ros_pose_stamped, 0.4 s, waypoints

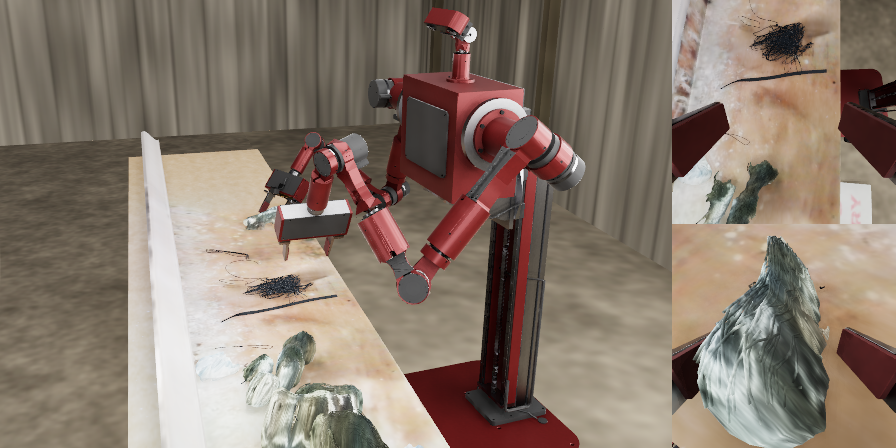R 341 -612 32, 60 24 -76, 37 -93 0, 92. L 463 152 205, -1 -50 -87, -100 3 -1, 92. Camera 942 1678 855, -32 -88 -34, -94 34 0
right_pose: {position: {x: 0.3414, y: -0.6124, z: 0.0317}, orientation: {x: -0.922, y: -0.180, z: -0.337, w: 0.065}}
right_gripper: {position: 0.0920}
left_pose: {position: {x: 0.4625, y: 0.1520, z: 0.2050}, orientation: {x: 0.672, y: -0.694, z: 0.183, w: 0.182}}
left_gripper: {position: 0.0920}

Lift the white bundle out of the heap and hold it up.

right_pose: {position: {x: 0.2835, y: -0.6349, z: 0.1340}, orientation: {x: -0.922, y: -0.180, z: -0.338, w: 0.063}}
right_gripper: {position: 0.0913}
left_pose: {position: {x: 0.4626, y: 0.1521, z: 0.2050}, orientation: {x: 0.672, y: -0.694, z: 0.184, w: 0.182}}
left_gripper: {position: 0.0918}
